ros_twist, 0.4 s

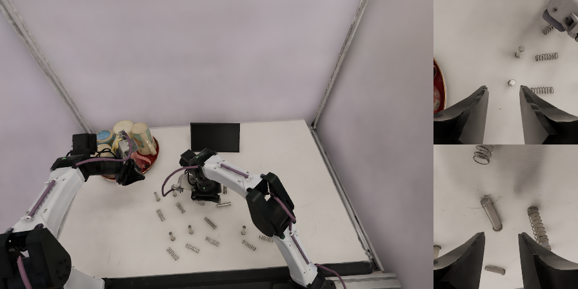R 331 -46 62, 10 -3 -99, 98 -14 11, 39. L 371 220 194, 39 -74 -55, -88 -48 2, 37. Camera -105 -46 859, 66 -1 -75, -5 -100 -3

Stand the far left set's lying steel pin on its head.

right_twist: {linear: {x: -0.002, y: 0.003, z: -0.025}, angular: {x: -0.09, y: 0.08, z: 0.22}}
right_gripper: {position: 0.038}
left_twist: {linear: {x: 0.000, y: 0.000, z: 0.000}, angular: {x: 0.00, y: 0.00, z: 0.00}}
left_gripper: {position: 0.037}
